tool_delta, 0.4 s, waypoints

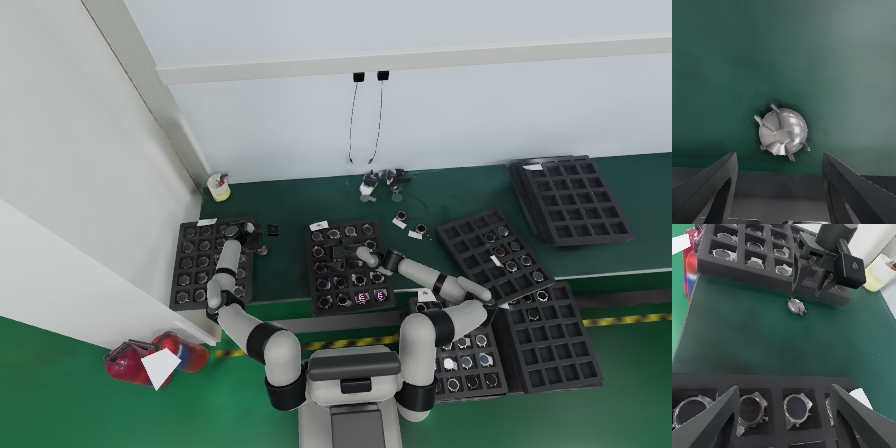R -49 1148 515, -87 46 16, -2 -37 93, 57. L -325 1267 612, 17 99 2, 14 0 -99, 54. Camera 1316, -1 87 49, 100 1 0

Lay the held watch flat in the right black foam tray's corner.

R500500500500500500501 L497502546500500501501
